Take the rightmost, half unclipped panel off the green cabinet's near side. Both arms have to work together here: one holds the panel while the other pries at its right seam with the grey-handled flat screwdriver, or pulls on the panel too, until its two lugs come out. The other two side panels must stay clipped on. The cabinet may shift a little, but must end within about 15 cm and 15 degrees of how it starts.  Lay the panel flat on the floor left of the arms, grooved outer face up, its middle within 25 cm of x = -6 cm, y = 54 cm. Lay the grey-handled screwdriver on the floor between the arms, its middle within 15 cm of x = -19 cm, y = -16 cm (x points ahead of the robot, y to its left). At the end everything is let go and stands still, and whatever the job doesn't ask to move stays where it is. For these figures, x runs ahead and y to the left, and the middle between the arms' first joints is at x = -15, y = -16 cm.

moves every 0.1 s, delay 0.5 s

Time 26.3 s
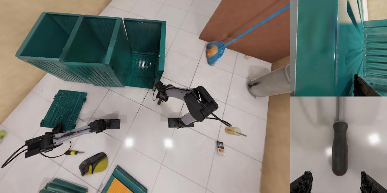C574 R534699301503600507590500457054 L289714241467534588504407538038

L501504498
hold
hold
hold
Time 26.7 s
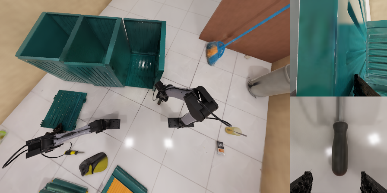C574 R534699301503600507590500457054 L289716240466536587504408540038

hold
hold
hold
hold
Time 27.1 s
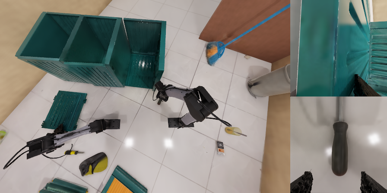C574 R534699301503600507590500457054 L289717238466537586503409541038

hold
hold
hold
hold
R500505500 L500501496
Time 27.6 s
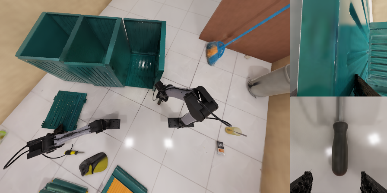C574 R534699301503600507590500457054 L289717238465537586502408540038

R501510500 L499501491498500499500
R501523498 L498500483496501499500
R502532497 L497500475495501500500
R504541494 L497501464495500500506
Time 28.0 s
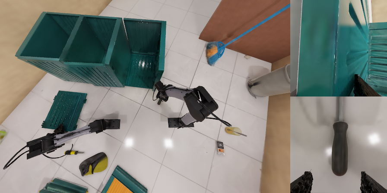C574 R534699301503600507590500457054 L289717238465536586502408540038

R505545494 L501505458496500500506
R502540497 L505501462497500499505
R500535500502500502500 L507493472499501498500
R500525501503500502500 L508477485499502498512
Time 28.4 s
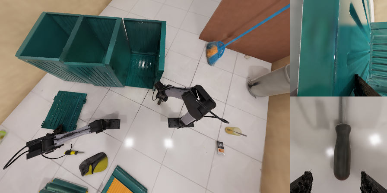C574 R533702302503600507590501457054 L288717237466539585503410543039

R501519501 L506465493498502499511
R502512498 L507470499499501498506
R503508496 L503456498497501500513
R504506495 L498444496495501503513
